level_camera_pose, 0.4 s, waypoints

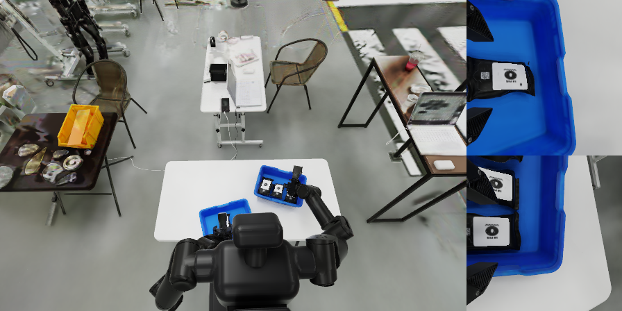R 349 1415 671, 21 88 42, 95 -9 -30, 75. L -87 1431 429, -5 84 55, 100 0 9, 82. Camera 1540, -2 84 54, 100 2 0
R587854418521588542595491470075 L478858357495584555600500509082

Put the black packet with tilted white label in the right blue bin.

R587854418521588542595491470076 L478879365495584554600500509083
